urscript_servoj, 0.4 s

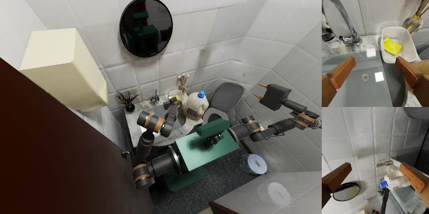R joints 100 10 157 139 100 -91 -29, 184 -501 447, 93 0 -38, -38 5 -92, 72. L joints -77 113 51 -102 44 -20 105, 455 14 191, 68 -16 -71, -18 -98 5, 59. Camera -57 300 1071, 48 -19 -86, -36 -93 0
servoj([1.7482, 0.1793, 2.7343, 2.4196, 1.7461, -1.5945, -0.5143]) # right
rq_move(0) # right
servoj([-1.3390, 1.9697, 0.8871, -1.7723, 0.7732, -0.3561, 1.8377]) # left
rq_move(45) # left

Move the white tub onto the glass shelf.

servoj([-1.1882, 1.9766, 0.9191, -1.6367, 0.7474, -0.4094, 1.8950]) # left
rq_move(52) # left
